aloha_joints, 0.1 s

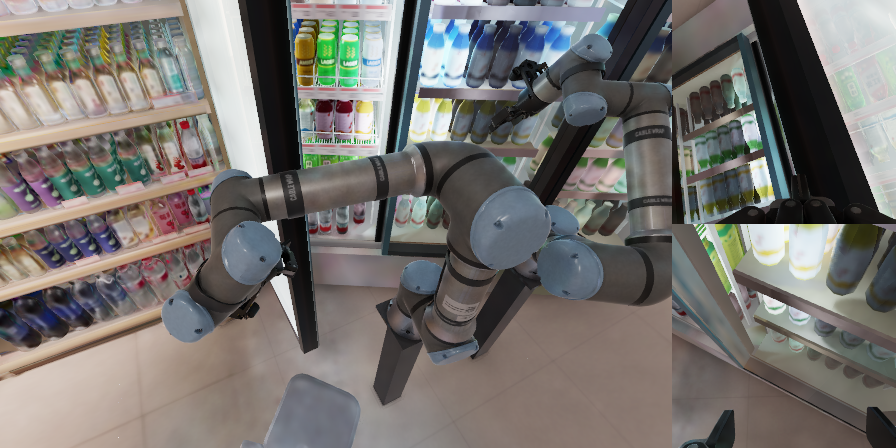R joints 57 -146 115 -84 -74 -29, 266 -176 617, 48 1 -87, 0 -100 -1, 88. L joints 170 -87 88 -43 -136 -16, 116 576 585, 62 -64 -46, 78 57 25, 0. Camera -378 680 1166, 63 -29 -72, -42 -91 0
[2.972, -1.515, 1.541, -0.746, -2.370, -0.285, 0.00, 1.001, -2.547, 2.005, -1.461, -1.298, -0.511, 1.00]

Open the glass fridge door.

[2.952, -1.340, 1.680, -0.942, -2.594, -0.403, 0.00, 1.001, -2.547, 2.005, -1.461, -1.298, -0.511, 1.00]
